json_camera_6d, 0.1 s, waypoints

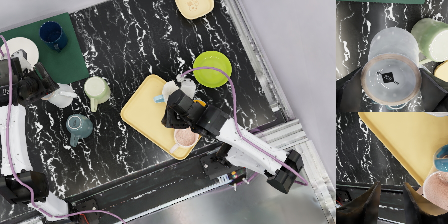R 1 29 1154, -46 -12 88, 88 2 47, 29. L -407 -74 1162, 5 -26 96, 88 -44 -16, 66. Camera 1306, 0 -21 -98
{"right": {"position": [0.001, 0.029, 1.154], "rotation": [0.073, -0.993, -0.096, 0.883, 0.019, 0.469], "gripper": 0.029}, "left": {"position": [-0.407, -0.074, 1.162], "rotation": [-0.466, -0.859, -0.211, 0.883, -0.439, -0.164], "gripper": 0.066}}

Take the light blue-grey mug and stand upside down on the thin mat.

{"right": {"position": [0.033, 0.059, 1.175], "rotation": [0.047, -0.998, -0.037, 0.997, 0.044, 0.060], "gripper": 0.028}, "left": {"position": [-0.417, -0.078, 1.209], "rotation": [-0.356, -0.894, -0.272, 0.913, -0.395, 0.101], "gripper": 0.025}}
